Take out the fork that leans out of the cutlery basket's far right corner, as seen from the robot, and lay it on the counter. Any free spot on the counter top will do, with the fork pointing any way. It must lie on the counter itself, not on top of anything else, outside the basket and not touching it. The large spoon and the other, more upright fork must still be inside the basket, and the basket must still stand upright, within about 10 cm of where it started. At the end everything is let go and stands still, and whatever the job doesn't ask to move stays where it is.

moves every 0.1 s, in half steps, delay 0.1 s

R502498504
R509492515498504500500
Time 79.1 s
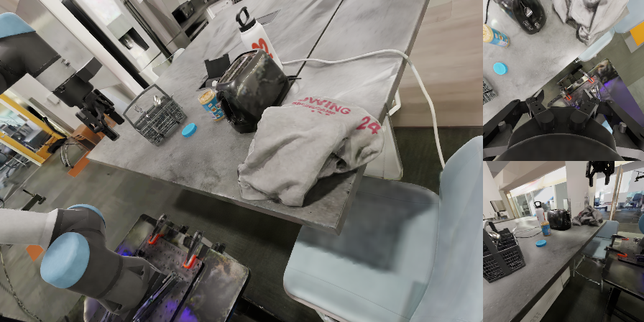C537 R376550388500600497527498404085

R518484531498506498500
R527476550496510498500
R533472570496514498500
R540470591494518498500
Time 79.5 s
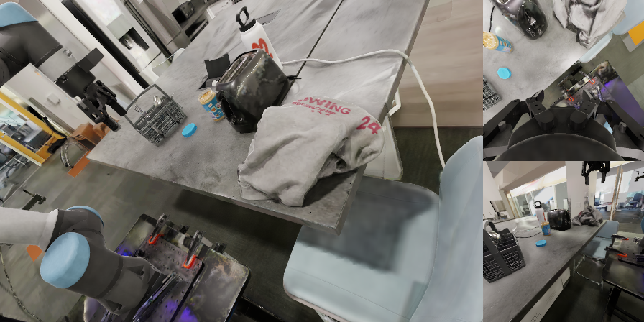C537 R381545396501600496522496402085

R542472611494520496500
R541478631494520494500
R534486651495522492500
R524498670495524492500
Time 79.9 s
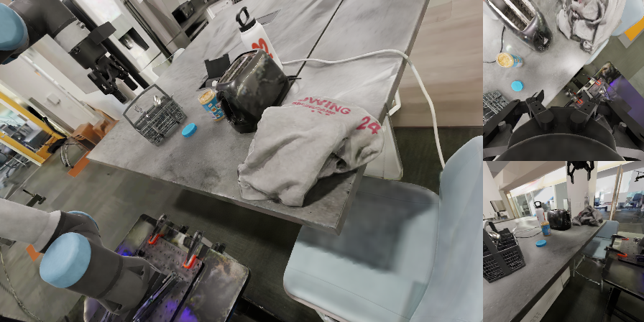C537 R387541415504600493510493401085

R513512685495526490500
R498528696497526490500
R480542701497526488500
R460556704499526488500
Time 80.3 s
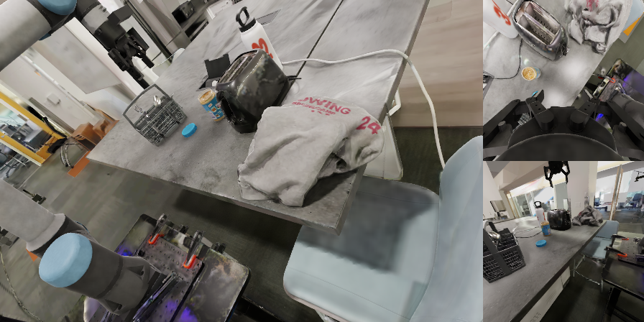C537 R389542448509599490494490401085

R442570700499526486500
R424582693501526488500
R411590680503524488500
R402596662503522488500
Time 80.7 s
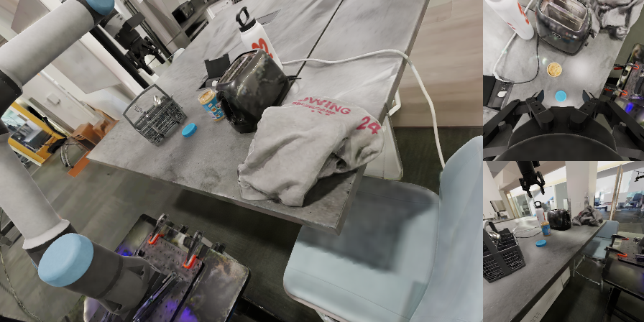C537 R379554484516598489477492403085

R398596641503520488500
R399594619503518490500
R405586598505514492500
R419574574503512492500
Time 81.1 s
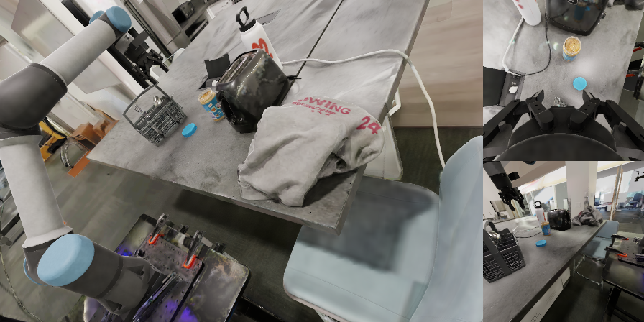C537 R359571511521597489464498407085

R438558554502508494500
R462538531500506496500
R481522511
R494510502
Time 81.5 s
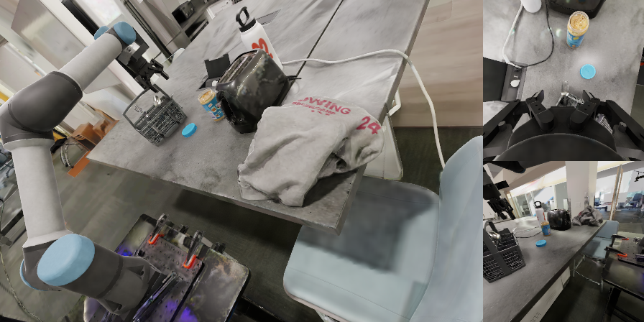C537 R351578518524597490460501408085

R498508498
R498506500
R498508498
R498508498
R498506498
hold
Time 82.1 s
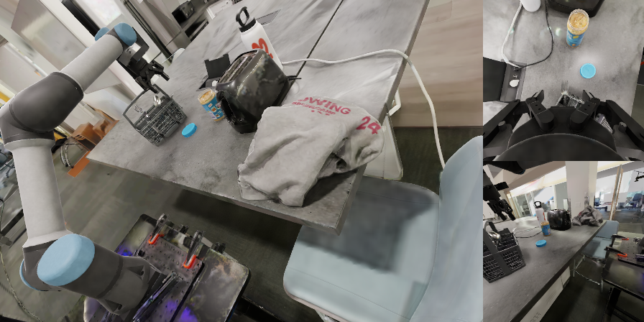C537 R351579518524597490460500408085

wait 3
R502530498
R505582492
R505604488
R505570490
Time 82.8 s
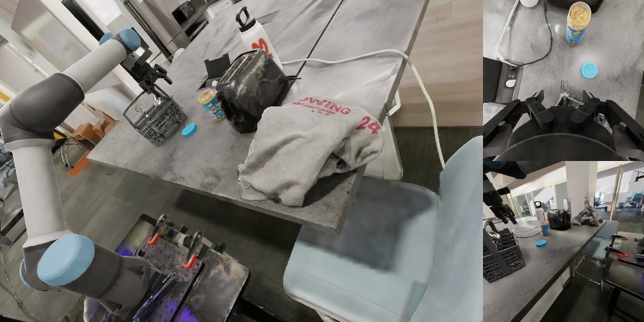C537 R351590517524597489460500408085

R504520496
R504500498
R504500498
R504500498
R504500498
hold
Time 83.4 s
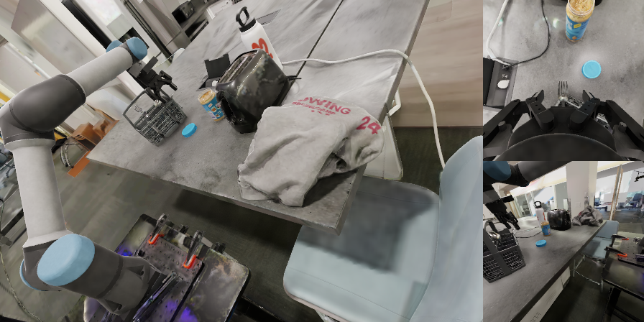C537 R351593517524597490460500408085

hold
hold
hold
R500498500500500500460
R500498500500500500460
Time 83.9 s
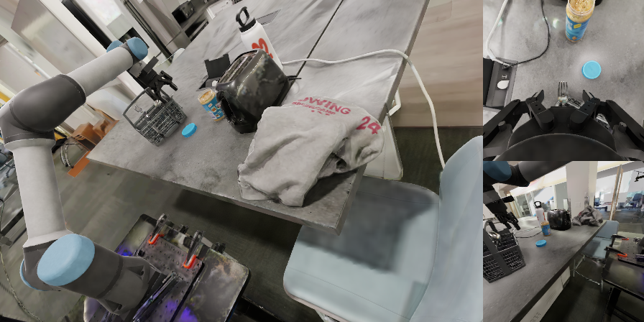C537 R351593517524597489460500408083

R500498500500500500460
R500498500500500500460
R500498500500500500460
R500498500500500500460
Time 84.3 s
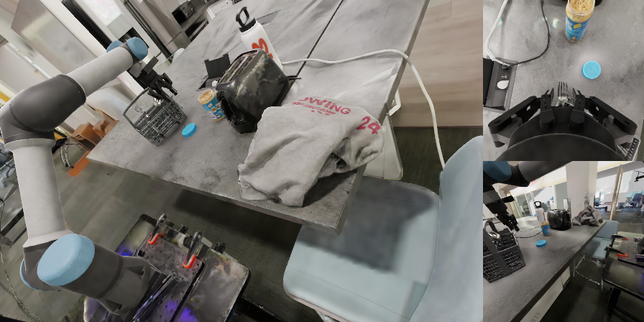C537 R351593517524597489460500408036

R500498502500500500471
R500498502500500500479
R500498502500500500479
R500502500500500500479
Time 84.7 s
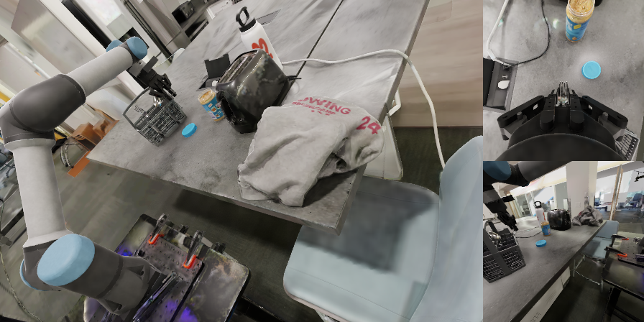C537 R351593517524597489460500408021

hold
hold
hold
hold
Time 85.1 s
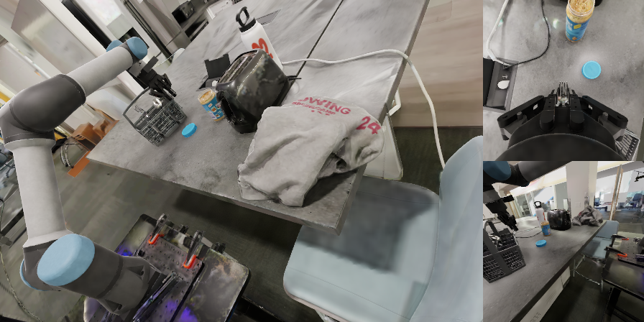C537 R351593517524597489460500408021

R502490498502500502490
R504478496
R506468494502500504490
R506464494502500504490
R506462496
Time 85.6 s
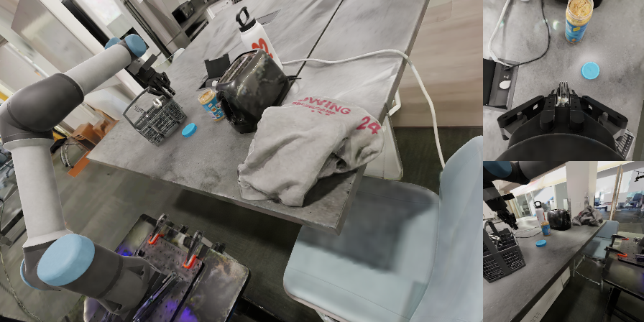C537 R352590516522597490460500408021

R506460496504500504490
R508460497
R506468496
R508470499502500504490
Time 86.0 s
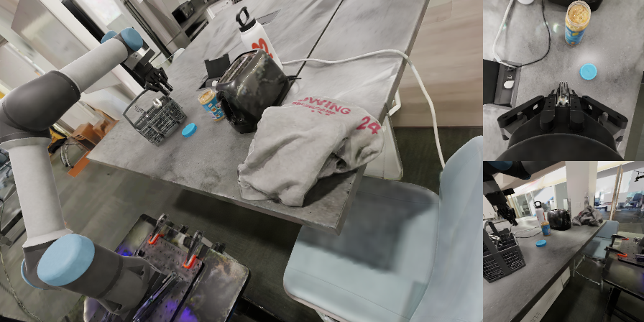C537 R353584515520598491460500408021

R510468499504500506490
R514462501505500508490
R514462499505500508490
R516462499503500508490
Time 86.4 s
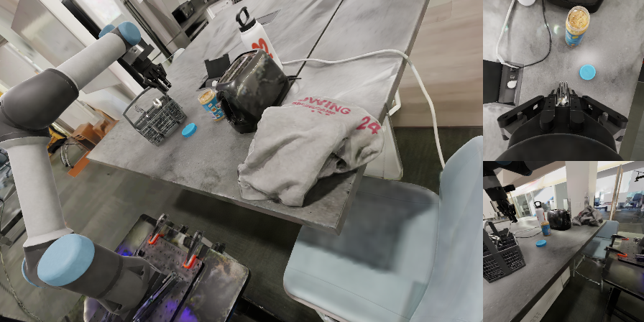C537 R355579515516598493460500408021

R516462499503500508490
R514462501504500506490
R510472501504500504490
R512472503504500504490
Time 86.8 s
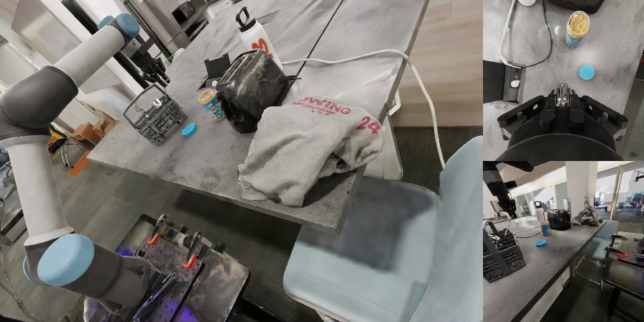C537 R358575515512599494460499408021

R516472503
R522466506504500504490
R522468506
R522472506504500504490
